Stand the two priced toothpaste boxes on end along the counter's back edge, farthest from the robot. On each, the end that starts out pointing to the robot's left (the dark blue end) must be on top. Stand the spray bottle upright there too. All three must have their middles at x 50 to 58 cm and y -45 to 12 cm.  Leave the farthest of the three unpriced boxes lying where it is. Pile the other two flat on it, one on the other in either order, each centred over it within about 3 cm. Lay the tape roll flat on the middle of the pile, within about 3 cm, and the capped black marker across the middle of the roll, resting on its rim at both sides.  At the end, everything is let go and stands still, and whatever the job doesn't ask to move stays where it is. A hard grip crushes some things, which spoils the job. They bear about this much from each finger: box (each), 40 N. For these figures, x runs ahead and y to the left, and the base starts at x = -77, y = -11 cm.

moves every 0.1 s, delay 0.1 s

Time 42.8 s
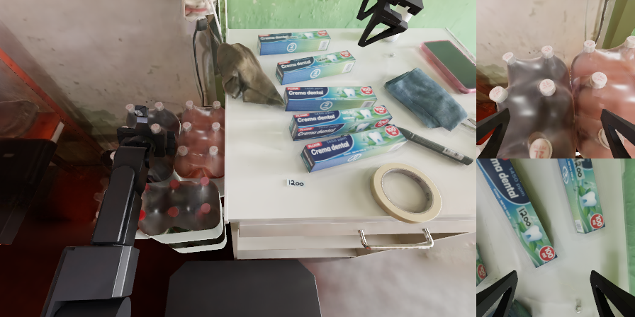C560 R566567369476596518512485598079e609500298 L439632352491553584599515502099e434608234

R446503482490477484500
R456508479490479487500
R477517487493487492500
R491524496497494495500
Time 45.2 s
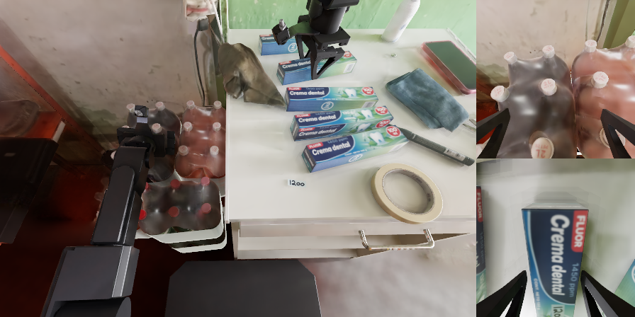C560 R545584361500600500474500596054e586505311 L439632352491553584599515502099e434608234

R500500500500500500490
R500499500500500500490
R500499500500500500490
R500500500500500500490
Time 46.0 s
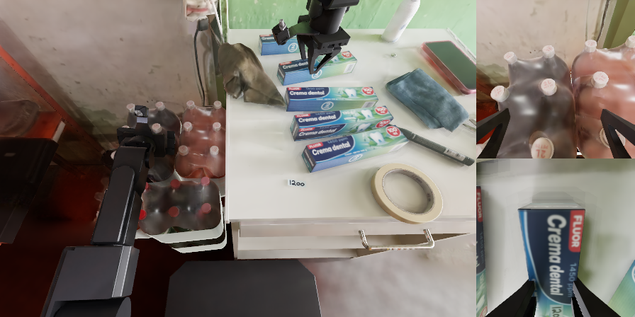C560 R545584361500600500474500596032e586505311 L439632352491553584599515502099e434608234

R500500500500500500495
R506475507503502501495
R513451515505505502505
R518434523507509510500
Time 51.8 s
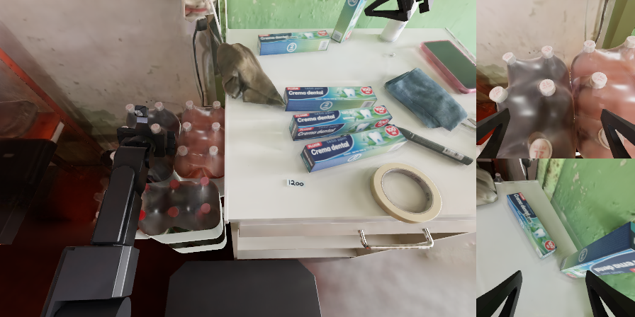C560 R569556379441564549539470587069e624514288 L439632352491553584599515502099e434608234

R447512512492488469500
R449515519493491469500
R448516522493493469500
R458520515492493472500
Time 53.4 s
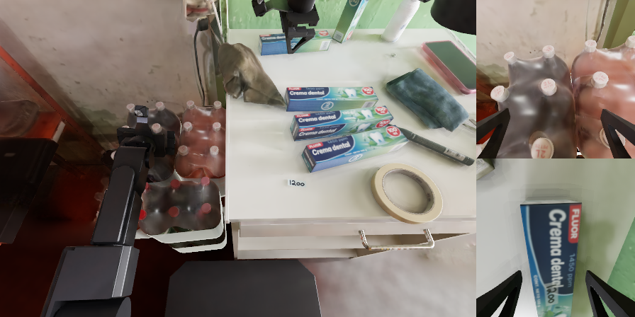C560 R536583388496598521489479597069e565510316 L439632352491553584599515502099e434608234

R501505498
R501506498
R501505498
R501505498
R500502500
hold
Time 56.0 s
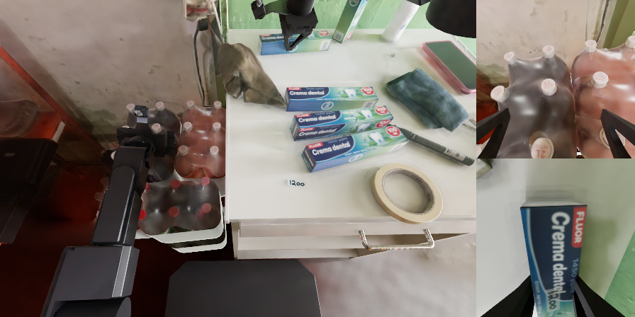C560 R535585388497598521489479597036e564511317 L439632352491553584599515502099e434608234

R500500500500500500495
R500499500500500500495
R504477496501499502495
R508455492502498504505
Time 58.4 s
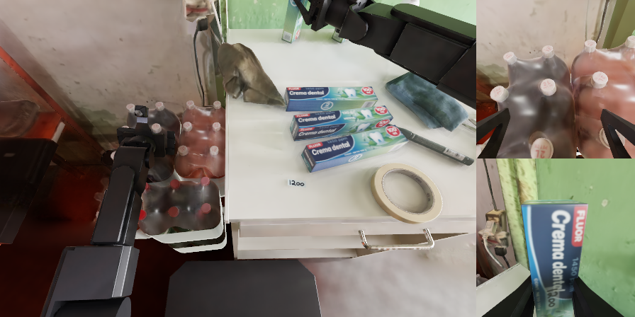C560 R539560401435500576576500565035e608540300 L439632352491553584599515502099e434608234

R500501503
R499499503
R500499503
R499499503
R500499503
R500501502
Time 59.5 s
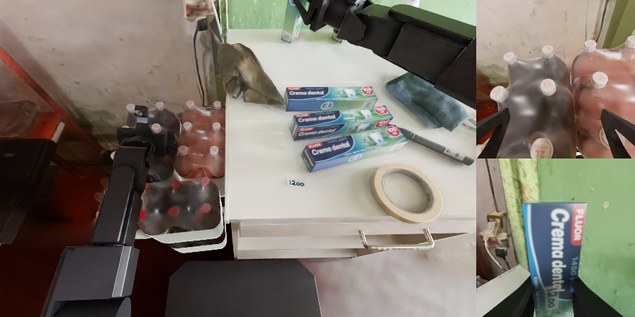C560 R538560401435499576576500565034e607540300 L439632352491553584599515502099e434608234

R501500501500501500537
R499497500500500500525
R498495498501499501506
R498495498
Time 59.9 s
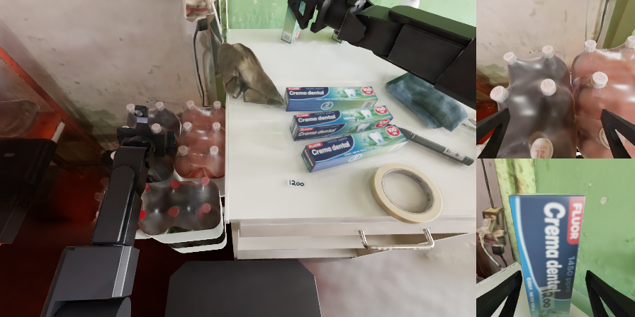C560 R539562402436500577577500564069e608540300 L439632352491553584599515502099e434608234

R498497499
R499498499
R510497484500499500500
R522497469500498499500
R532492459501497497500
R538489461501499495500
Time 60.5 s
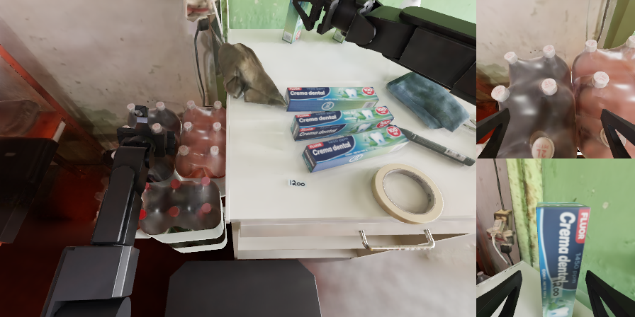C560 R543560395434500575575498566069e614539296 L439632352491553584599515502099e434608234

R524489455497493487500
R511494448493486479500
R504492446493482476500
R502489447493481475500
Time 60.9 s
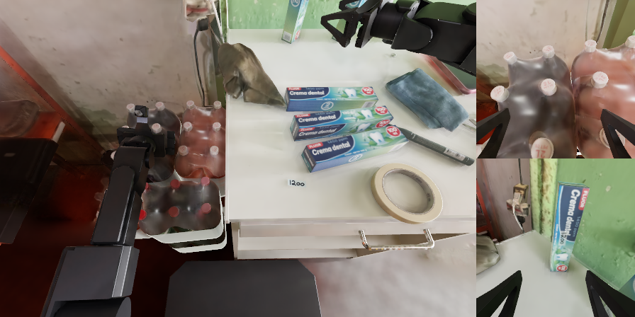C560 R554560375427526563562487577069e629530283 L439632352491553584599515502099e434608234

R498496446492481474500
R495500444491480473500
R490501443491479473500
R488500442492480474500
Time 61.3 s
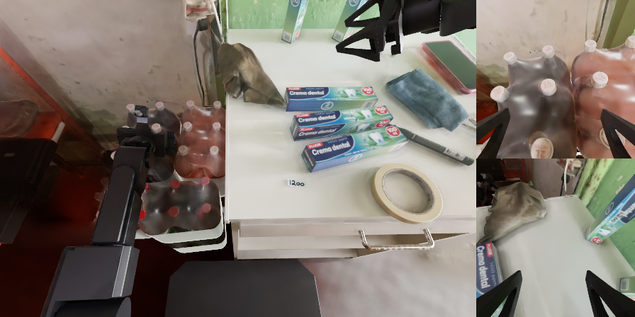C560 R554562356430560540536481592069e633520278 L439632352491553584599515502099e434608234

R485502441492479474500
R483504439490478473500
R485505443490480473500
R483507445490481474500
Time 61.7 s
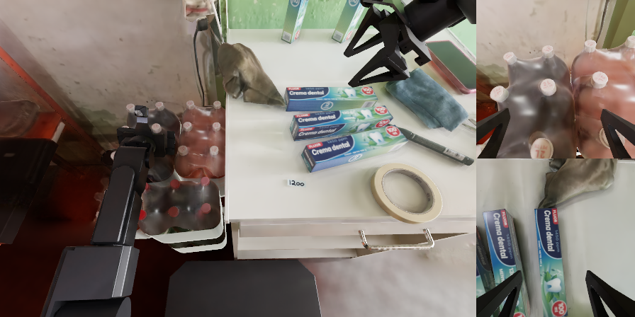C560 R552565333454588513505488599069e631511280 L439632352491553584599515502099e434608234

R490511457491486480500
R495514469492491485500
R498513486497497492500
R495510497
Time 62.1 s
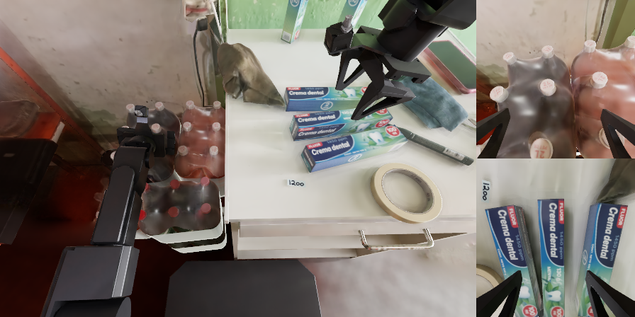C560 R549571319479598495488502599069e625506286 L439632352491553584599515502099e434608234

R497505500e497497502
R498503499e498496502
R500502499
R500498502
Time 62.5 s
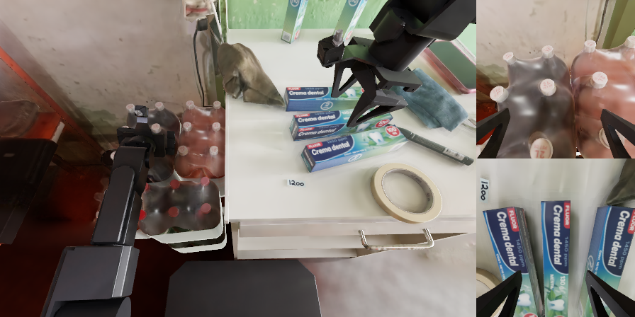C560 R549573318479598495487502599069e624506287 L439632352491553584599515502099e434608234

R499497501
R500497502
hold
hold
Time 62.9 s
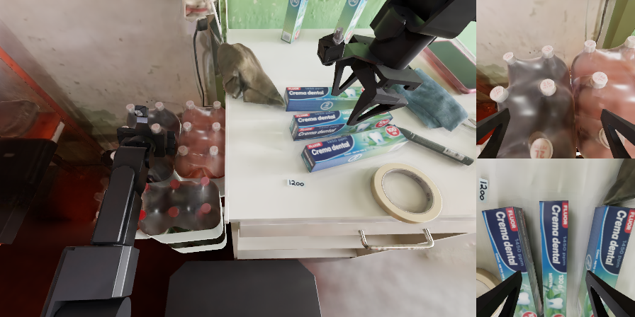C560 R549572319479598496487501599069e624505287 L439632352491553584599515502099e434608234

hold
hold
R496514498500499500480
R492528496499498500480
R492530492497499500489
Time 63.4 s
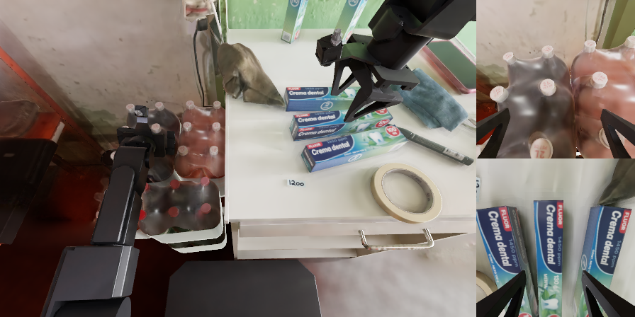C560 R548574320479598499486498599054e623506288 L439632352491553584599515502099e434608234

R496526492497500500500
R499514496
R499510496
R499508497
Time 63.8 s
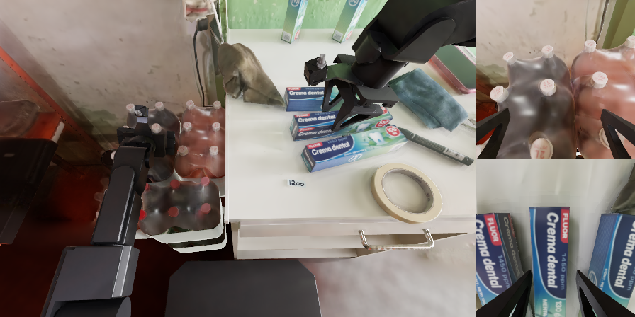C560 R546581319479598498486499599048e622509290 L439632352491553584599515502099e434608234

R499507497
R499506497
R500506496
R500505497
R500505497
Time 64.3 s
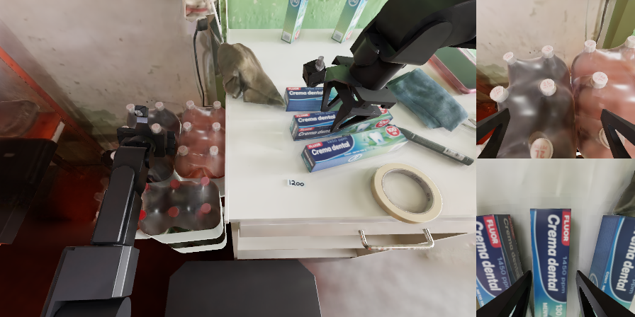C560 R546581319479598498485499599048e622510290 L439632352491553584599515502099e434608234

R500503498
R500502498
hold
hold
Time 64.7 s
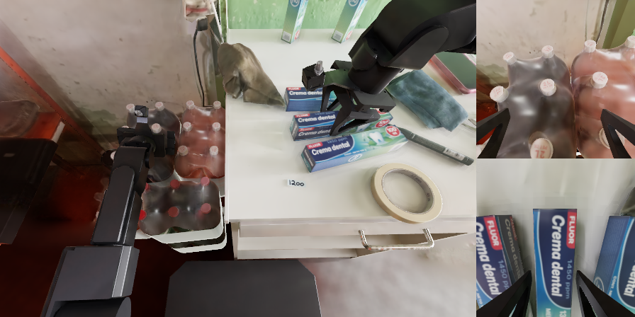C560 R546583318479598496485501599048e622511291 L439632352491553584599515502099e434608234

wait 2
R501500500501500500495
R500500500500500500495
R500500500500500500490
R501499501500501500490
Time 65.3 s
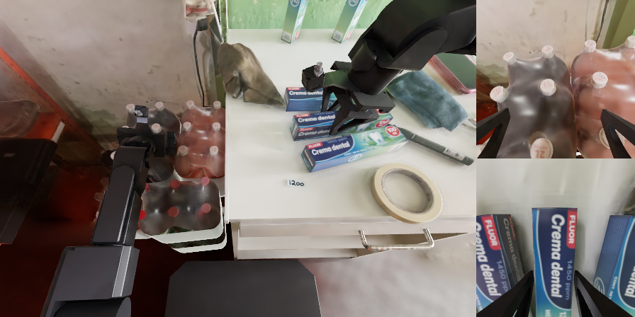C560 R546583318480598497485500599042e622511291 L439632352491553584599515502099e434608234

R500499500500500500490
R500499500500500500490
R500499500500500500490
R500499500500500500490
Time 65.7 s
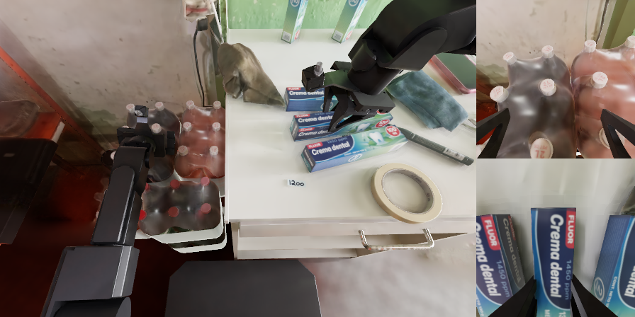C560 R546583318480598497485500599028e622511291 L439632352491553584599515502099e434608234

R500499500500500500490
R500499500500500500495
R500499500500500500495
R497481506503500500495
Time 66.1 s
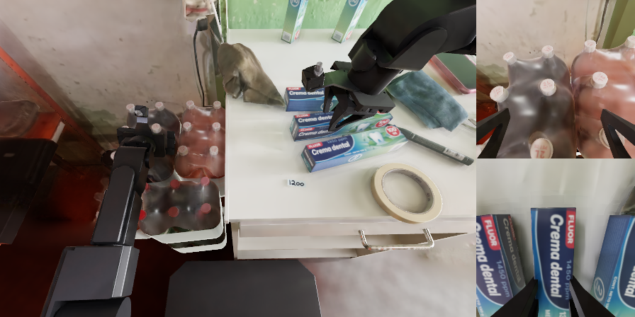C560 R546583318480598497485500599026e622510291 L439632352491553584599515502099e434608234

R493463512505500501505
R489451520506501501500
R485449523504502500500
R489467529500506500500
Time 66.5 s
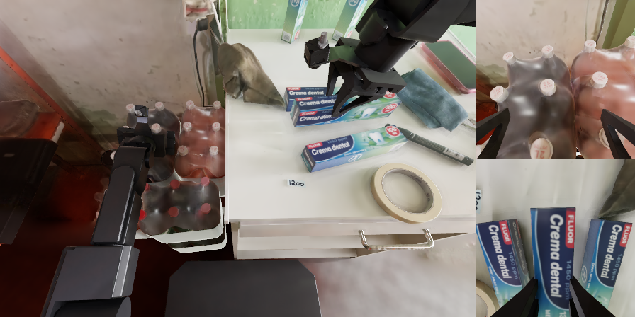C560 R544572320479598497486500599026e621506291 L439632352491553584599515502099e434608234

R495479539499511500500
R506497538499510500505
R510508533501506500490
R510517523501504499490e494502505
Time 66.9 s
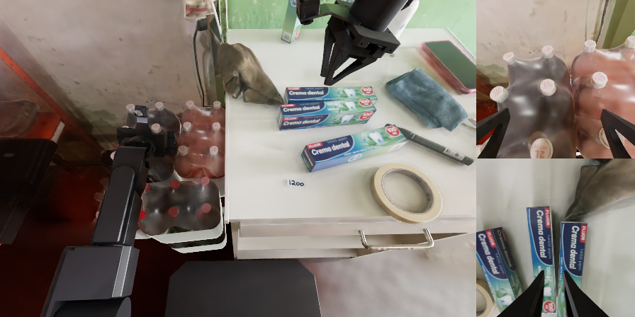C560 R543566333478597498497501600018e616502294 L439632352491553584599515502099e434608234

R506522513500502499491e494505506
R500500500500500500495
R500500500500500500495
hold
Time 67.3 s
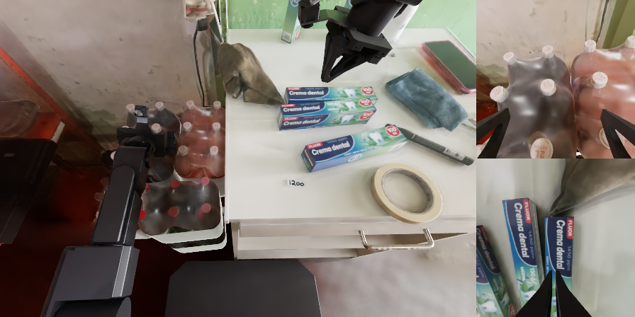C560 R544570335477597497499503600000e615503295 L439632352491553584599515502099e434608234

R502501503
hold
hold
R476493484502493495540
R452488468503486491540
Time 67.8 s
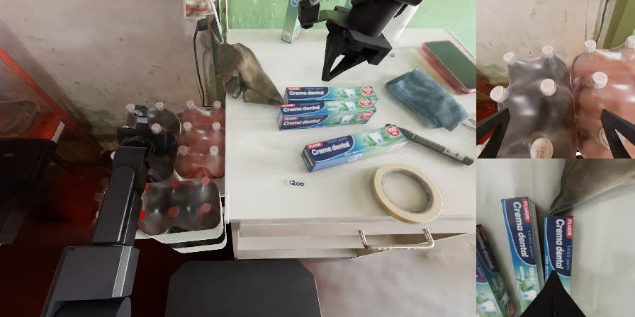C560 R544570335479598498500502600005e613502296 L439632352491553584599515502099e434608234

R442488458502484488540
R453492463501491487528
R475504476500499489515e462474513
R486510485500501492506e468477508
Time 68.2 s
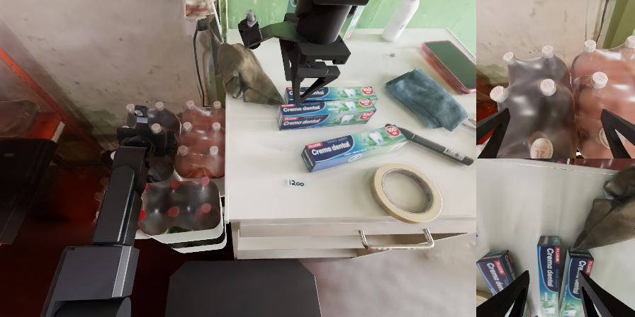C560 R525569323495600499490501599057e599496304 L439632352490553584599515502099e434608234

R496508494501500494500
R498508498501499498500
R500505499
R500503498e496496500
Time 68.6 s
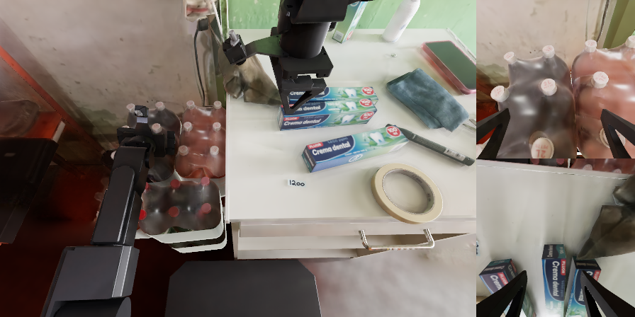C560 R524571323500600501491499600058e593492305 L439632352491553584599515502099e434608234

R499502496
R500501497
R498498498
R498498498
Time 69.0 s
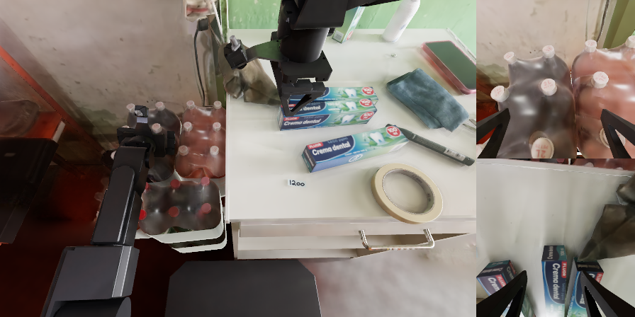C560 R524572323500600500491500600058e593492305 L439632352491553584599515502099e434608234

R499498498
hold
hold
hold
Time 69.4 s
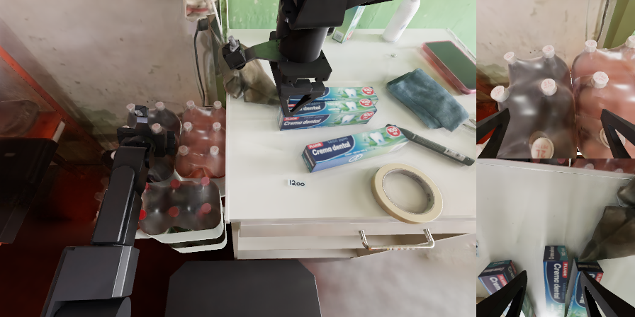C560 R524572322500600501490499600058e592492306 L439632352491553584599515502099e434608234

hold
R500514497
R500529494499500500500
R501531493
R501528493497499499500
R500515493499498500500
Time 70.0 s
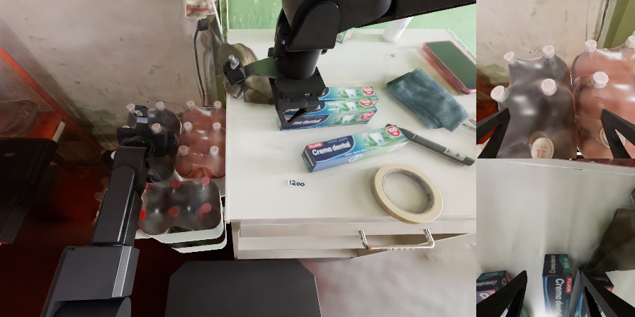C560 R524580322501600501490499599058e591495307 L439632352491553584599515502099e434608234

R500510489498497501500
R501509484
R503508483498501500500
R506506487499502500500
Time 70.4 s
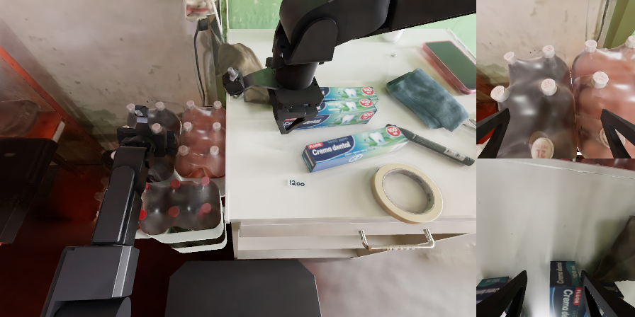C560 R523581318500600502488498599058e592496307 L439632352491553584599515502099e434608234

R509506491499503500500
R522506501499506499500
R532505506499506499500
R541504508499504500500e538510483
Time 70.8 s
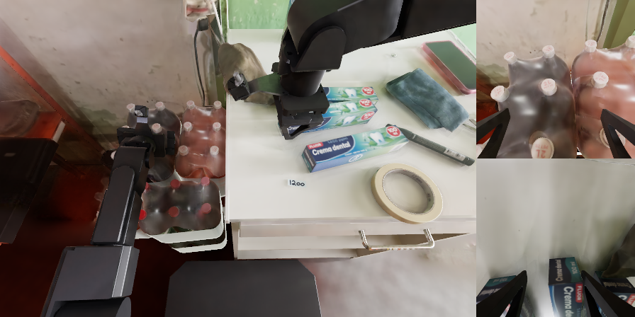C560 R528582317500600501492499600058e597496305 L439632352491553584599515502099e434608234

R543503508500501500500e540511480
R535503507499501501500
R526504504499500501500
R518504504499500501500
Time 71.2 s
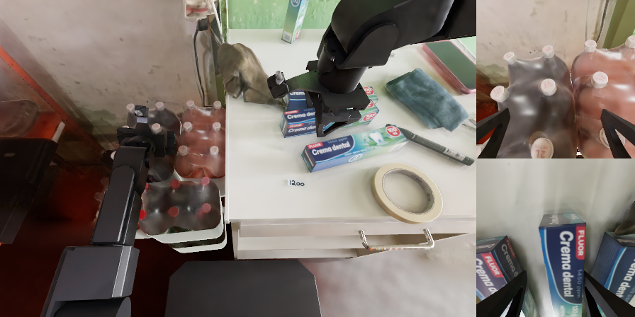C560 R541581318501600501489499599058e607498300 L439632352491553584599515502099e434608234

R514504504499501501500
R509504505
R506503505
R505503505500503500500
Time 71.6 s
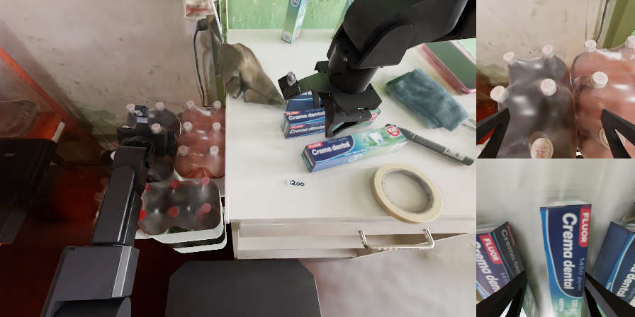C560 R544581318500600501486499599058e610498298 L439632352491553584599515502099e434608234

R505503505500503500500
R505504504
R505503504
R504503503
R502503501
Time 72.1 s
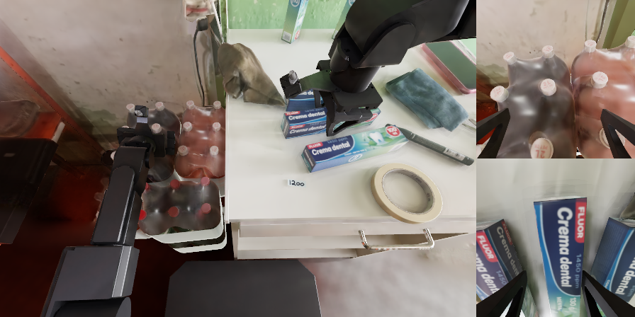C560 R545582319500600501488499599058e610498297 L439632352491553584599515502099e434608234

R501502500
hold
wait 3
R500500500500500500495
R500500500500500500495
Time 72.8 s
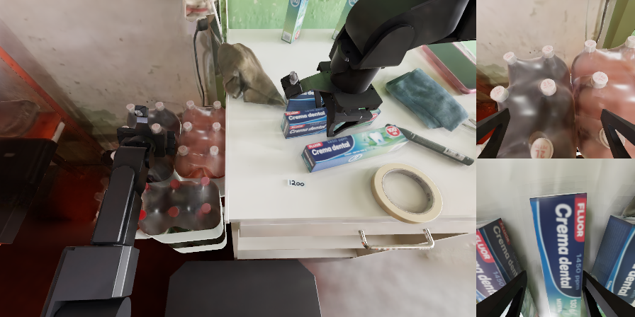C560 R545582319500600500489500599058e610499297 L439632352491553584599515502099e434608234

R500500500500500500490
R500500500500500500490
R500500500500500500490
R500500500500500500490
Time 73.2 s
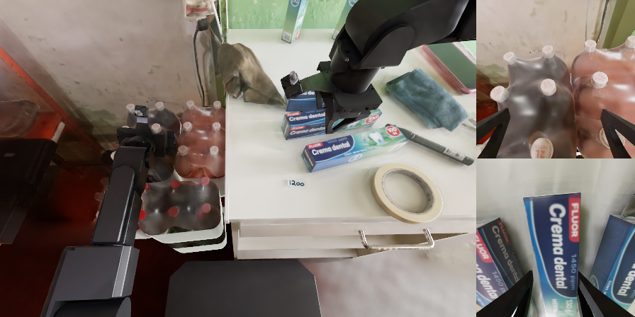C560 R545582319500600501489499599043e610499297 L439632352491553584599515502099e434608234

R500500499500500500490
R500500499500500500490
R500500499500500500490
R500500499500500500490
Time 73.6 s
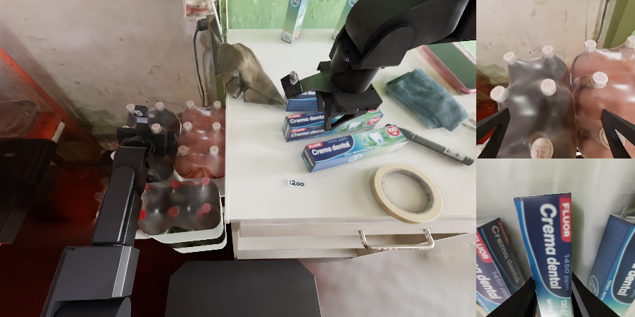C560 R545583319500600501489499599029e610499297 L439632352491553584599515502099e434608234

R500500499500500500490
R500500499500500500495
R500500499500499500495
R499482506502500500495
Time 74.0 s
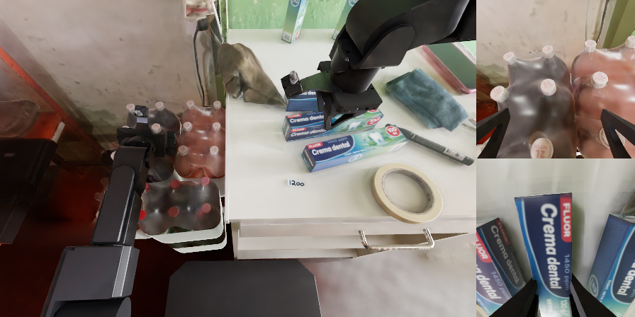C560 R545583319500600501489499599028e611498297 L439632352491553584599515502099e434608234

R499464513505501500505
R498451518505502501500
R499446524505504501500
R503462529501506501500
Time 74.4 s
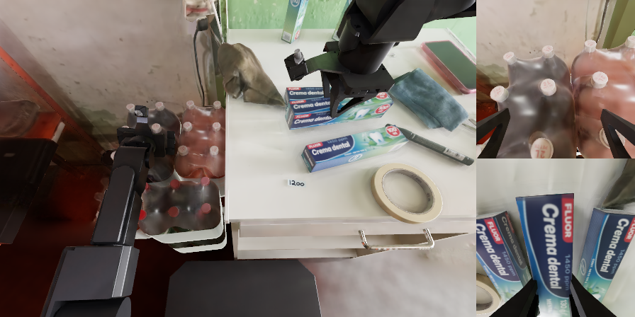C560 R545573321501600502490499600028e611494295 L439632352491553584599515502099e434608234

R504475532498507501500
R504492533499506500500
R501504531e484498511
R499512520e487503511
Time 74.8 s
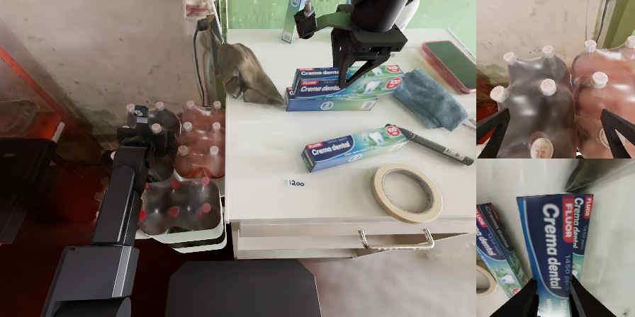C560 R548567331499600499498501600027e610491295 L439632352491553584599515502099e434608234

R500517512
R498514506
R497510505
R496504505
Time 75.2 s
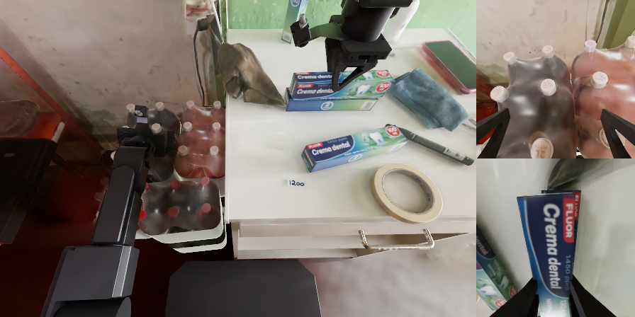C560 R549573335500600499499501600027e608494298 L439632352491553584599515502099e434608234

R496502504502499500500
R496500503
R496498501
R497499500
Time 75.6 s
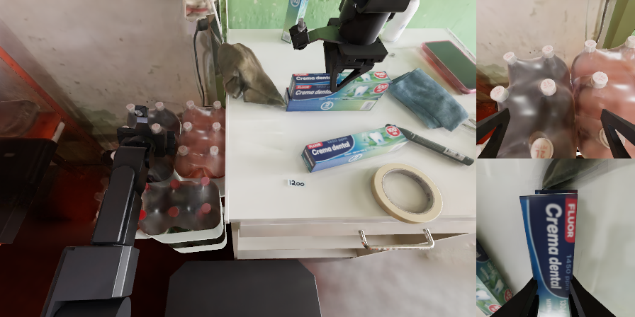C560 R549574336500600501498499600027e607494298 L439632352491553584599515502099e434608234

R496499500
R496499500
R497499500
R498499500
hold
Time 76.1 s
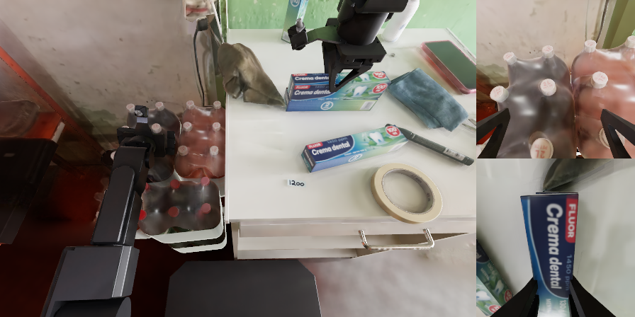C560 R548574336500600501498499600027e607494298 L439632352491553584599515502099e434608234

hold
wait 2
R500499500500500500540
R500499500500500500540
R500499501500500500527
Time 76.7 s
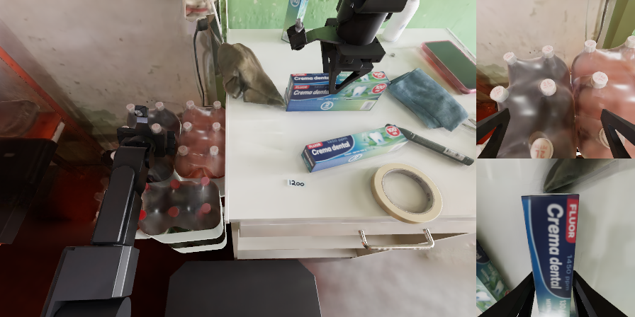C560 R548574336500600501498499600048e607494299 L439632352491553584599515502099e434608234

R500499500500500500508
hold
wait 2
R501482504502501500500
R501464508504501501500
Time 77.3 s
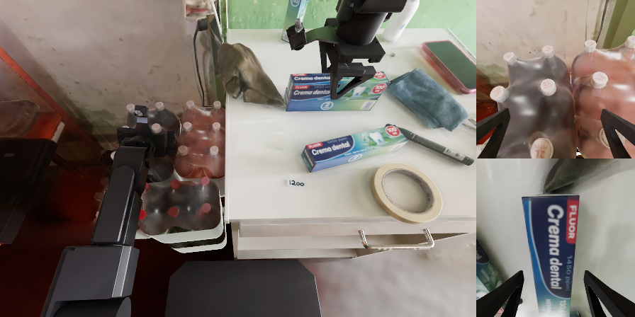C560 R548574336500600501498500600065e607493298 L439632352491553584599515502099e434608234

R505451498503500502500
R509449487502499503500
R517466464498495506500
R519481444494491509500
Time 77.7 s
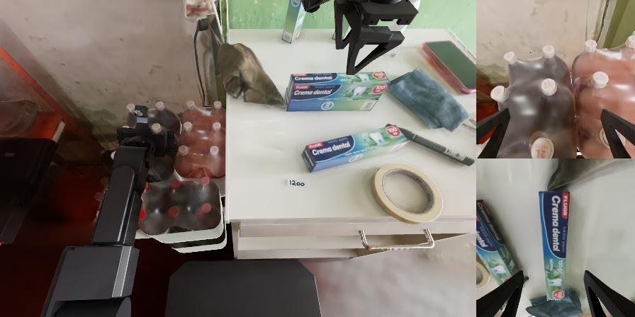C560 R550558334498600502496498600065e611487292 L439632352491553584599515502099e434608234

R519504436493488511500
R516519438495487511500
R511534449497488508500
R506545457497489507500
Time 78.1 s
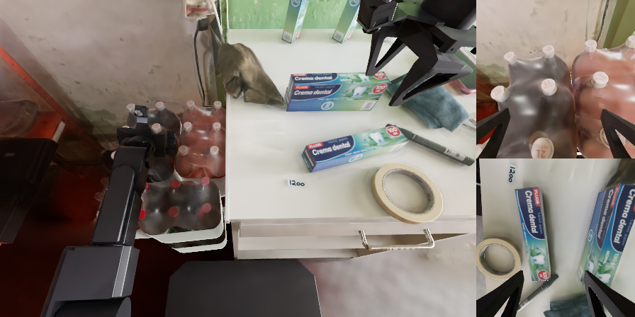C560 R557560313485599495481502598065e625490280 L439632352491553584599515502099e434608234

R499543472497493504500
R497536484499497502500
R495529493
R494525493500499501500
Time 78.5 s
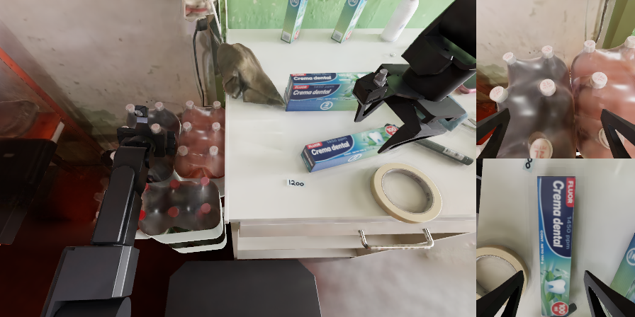C560 R558576305481598493473502596065e630501279 L439632352491553584599515502099e434608234

R495519496
R494515495500499501500
R495510497
R496506496
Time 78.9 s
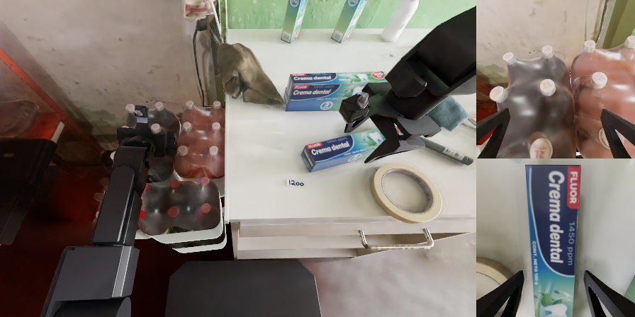C560 R557583306481598495474500597065e629505281 L439632352491553584599515502099e434608234

R497503497
R498502497
R499502497
R498501498
R498501497
R498501497
R499501497
